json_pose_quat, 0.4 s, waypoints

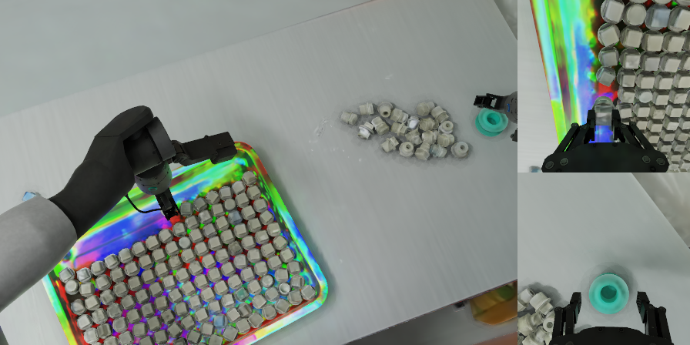R 566 -508 67, 38 -19 -91, -45 -90 0, 66. L 476 134 79, 0 0 -100, -95 -31 0, 19. Camera 108 33 1162, 35 -6 -94, -17 -99 0
{"right": {"position": [0.566, -0.508, 0.067], "rotation": [0.050, 0.950, -0.224, 0.212], "gripper": 0.066}, "left": {"position": [0.476, 0.134, 0.079], "rotation": [0.000, -0.809, 0.588, -0.001], "gripper": 0.019}}

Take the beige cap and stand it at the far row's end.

{"right": {"position": [0.564, -0.508, 0.057], "gripper": 0.067}, "left": {"position": [0.477, 0.135, 0.068], "rotation": [0.000, -0.809, 0.588, 0.000], "gripper": 0.000}}
